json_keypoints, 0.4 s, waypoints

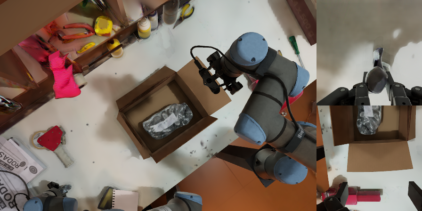R 466 -197 514, 0 0 -100, 100 -3 0, 84. L 483 657 52, -1 -1 -100, 100 1 -1, 25. Camera 430 92 1373, 10 -7 -99, -59 -81 0
{"right": {"points": [466.4, -196.8, 634.0, 413.9, -195.2, 514.2, 518.0, -198.5, 513.8]}, "left": {"points": [484.7, 657.3, 172.4, 506.0, 656.8, 52.2, 460.8, 656.4, 52.6]}}

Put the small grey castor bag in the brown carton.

{"right": {"points": [466.5, -196.6, 634.0, 413.7, -195.2, 514.2, 518.2, -198.4, 513.8]}, "left": {"points": [473.9, 559.9, 284.3, 501.4, 559.2, 167.0, 481.6, 559.8, 164.1]}}
